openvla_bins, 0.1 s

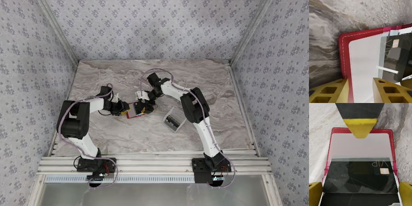R -82 16 1053, -68 54 50, -29 -82 49, 84. L -168 46 1052, 63 21 75, 72 -51 -46, 24. Camera 955, 0 -50 -87

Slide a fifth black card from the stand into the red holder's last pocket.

128 128 128 128 128 128 223 128 128 128 128 128 128 63
